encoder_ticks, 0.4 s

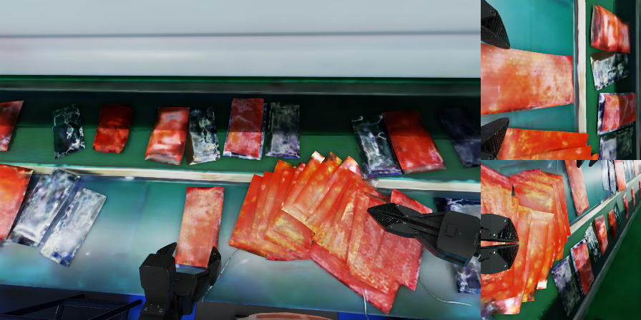R joints 24 -88 37 -114 -37 -25 10, 255 -210 117, 39 75 -54, 89 -46 0, 0. L joints 60 40 -18 -136 30 11 39, 165 203 49, 68 -2 -73, -3 -100 0, 92. Camera 153 53 645, 38 8 -92, 6 -100 -6
2324,1047,2467,751,1627,1768,2158,0,2735,2503,1843,505,2387,2168,2492,92

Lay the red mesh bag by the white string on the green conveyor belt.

2324,1047,2467,751,1627,1768,2158,0,2757,2501,1836,537,2367,2124,2479,92
